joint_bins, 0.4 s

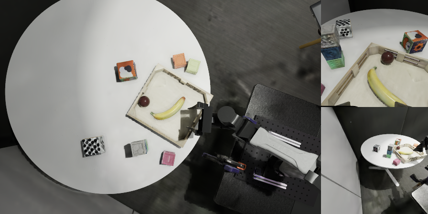R joints -14 95 51 15 -27 -14, 445 -45 136, 87 24 -43, 27 -96 1, 74. Camera 551 -2 1073, 3 -4 -100, -93 -36 -1

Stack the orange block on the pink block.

74 168 183 78 83 82 255
